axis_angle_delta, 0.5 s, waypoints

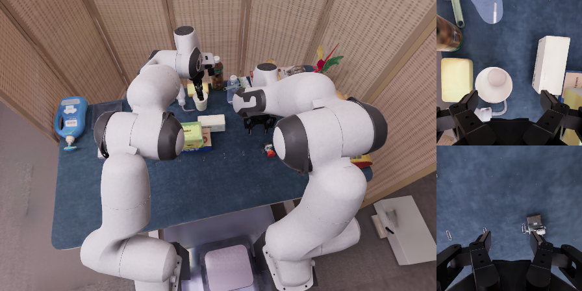R 478 -210 108, -21 2 -98, -7 -100 0, 54. L 687 25 159, -2 -9 -100, -100 -6 3, 85. Camera -83 4 1101, 46 -3 -89, -10 -99 -2

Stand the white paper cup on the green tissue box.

right position: -1.0 -3.9 -0.5; rotation: -0.06 0.22 0.97 11.2; gripper: 5.4
left position: 2.9 0.8 -0.7; rotation: 0.92 -0.15 0.36 5.7; gripper: 8.5
